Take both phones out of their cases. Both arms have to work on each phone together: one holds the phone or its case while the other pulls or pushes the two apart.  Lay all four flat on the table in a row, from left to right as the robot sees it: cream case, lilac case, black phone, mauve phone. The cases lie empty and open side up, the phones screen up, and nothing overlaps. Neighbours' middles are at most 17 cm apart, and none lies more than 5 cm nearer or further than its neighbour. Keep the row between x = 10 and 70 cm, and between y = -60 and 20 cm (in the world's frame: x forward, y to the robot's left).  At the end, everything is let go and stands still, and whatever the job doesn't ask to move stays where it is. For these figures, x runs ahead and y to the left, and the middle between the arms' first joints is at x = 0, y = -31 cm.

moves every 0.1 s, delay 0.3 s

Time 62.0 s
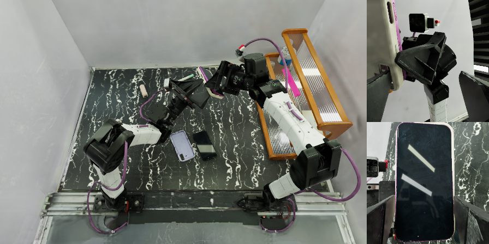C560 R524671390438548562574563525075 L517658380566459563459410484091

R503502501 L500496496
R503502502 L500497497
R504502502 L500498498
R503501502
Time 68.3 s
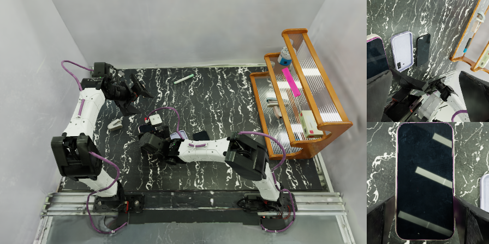C560 R461724354461559571591513539075 L458689381555574538567433534091

R508519506503505490490 L494544489487505528500
R509519505503505490490 L491546487487505528500
R509518505503505491490 L488546486487504528500
R510515504503504491490 L487549484485504525500
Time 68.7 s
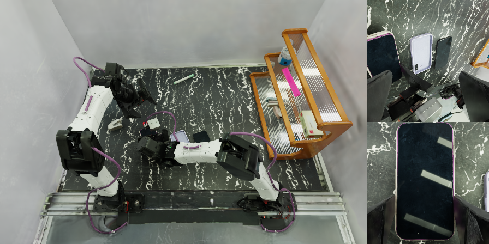C560 R461730354465561571592508538075 L459697380542586531579449534091

R510513504503504491490 L487552482482504524500
R509511504503504492490 L487540483485503518500
R509511504503504492490 L487540480483502514500
R509510504503504492490 L487536478483502510500
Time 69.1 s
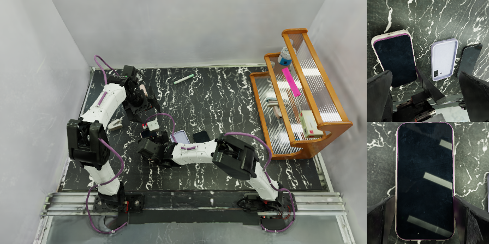C560 R461734354467562571592506538075 L460709379523595520590471534091

R508509504503504492490 L488538476482502508500
R508509504504504492490 L490536475482502507500
R509511504503504492490 L491526476485502506500
R510513503503504491490 L491516477489502505500
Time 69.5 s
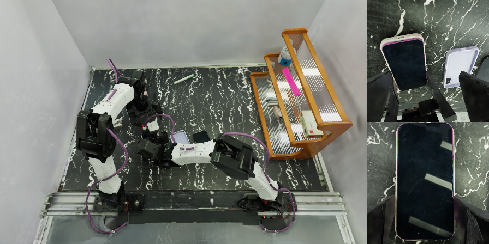C560 R461736354468563571592505538075 L459720378514599510592484535091

R510511503503504492490 L491510478491502505500
R510509503503504492490 L491509478491502505500
R511509503503504492517 L491509478491502505500
R511509503503504492517 L492509478491502504500
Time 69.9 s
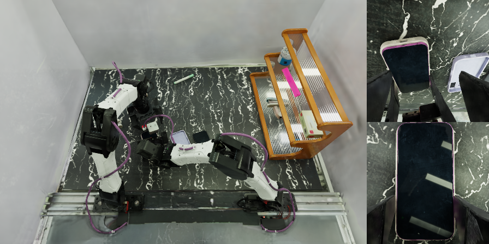C560 R460738355468563571593504538075 L458726377512599504593488535091

R511509503503504492517 L492507481492502504500
R511510502502503492500 L494505485494501503500
R512513500501503492500 L496502491496501502500
R512514498500502492500 L499502496
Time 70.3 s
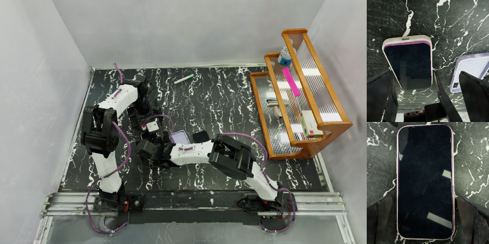C560 R460737355469562572593504537090 L458727375510600501593490535091

R510511496500501493500
R505502500499500495500
R502498504499499497500
R500496507 L501500502
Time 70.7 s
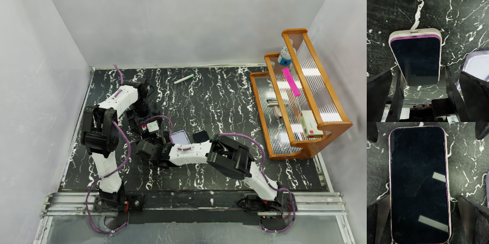C560 R462738356473562574594500534091 L456727372508600496594494534091

R500497507 L501499502
R498496507 L501499502
R498495509 L501499502
R498494511 L501499502
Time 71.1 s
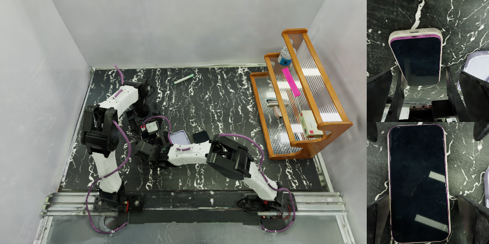C560 R462738356475562574594498534091 L456728371507600496594495534091

R498493513 L501499502
R499494512 L501499502
R500497510 L501499502
R500500506 L500499502
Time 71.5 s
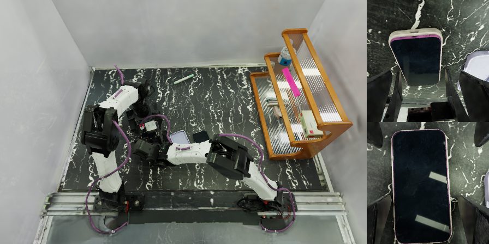C560 R461737357475562574594498534091 L456728371507600496594495534091

R500501504 L500499502
R500501504 L500499502
R499500504 L500499502
R499500504 L500499502
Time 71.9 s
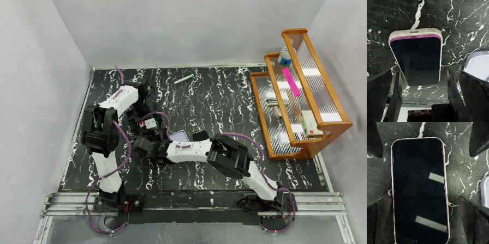C560 R461735359476562575594497533091 L456728371507600496594495534091

R499499504 L500499502
R500499503 L501499502
R500499502 L500499502
R500499502 L500499502
